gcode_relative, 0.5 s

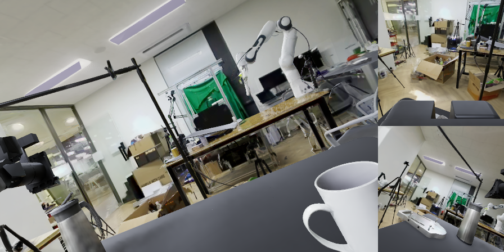R 628 339 308, 88 47 -7, 48 -88 0, 0. Camera 104 -339 283, 94 35 0, 31 -84 -45

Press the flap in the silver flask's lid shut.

G91 G1 X8.1 Y4.4 Z-27.9 A-0.2 B0.8 C0.0 S0.0
